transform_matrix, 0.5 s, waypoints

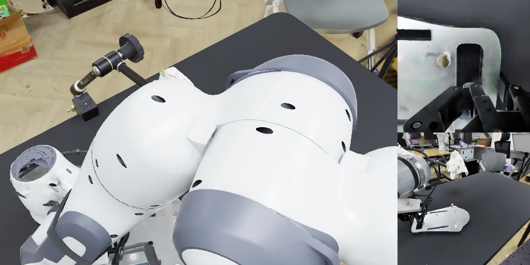R 502 329 16, -2 -1 -100, 37 93 -1, 22. Camera 88 295 883, 51 -31 -80, -52 -86 0
matrix: -0.930 0.366 -0.016 0.502 0.366 0.930 -0.005 0.329 0.013 -0.011 -1.000 0.016; gripper: 0.022

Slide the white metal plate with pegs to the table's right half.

matrix: -0.979 0.203 -0.002 0.425 0.203 0.979 -0.002 0.150 0.001 -0.003 -1.000 0.048; gripper: 0.000
